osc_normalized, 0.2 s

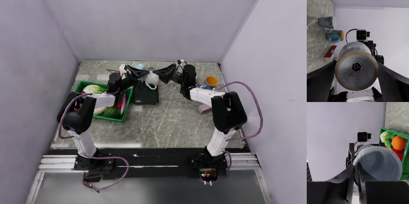R 431 -25 263, 58 82 -2, -2 -1 -100, 8. L 424 25 227, 63 -78 0, 2 1 100, 87. Camera -124 9 863, 51 -3 -86, -2 -100 2

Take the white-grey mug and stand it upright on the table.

[-0.010, -0.077, -0.006, -0.030, -0.001, 0.005, 1.00, 0.002, 0.082, -0.004, 0.005, -0.023, -0.015, -0.99]
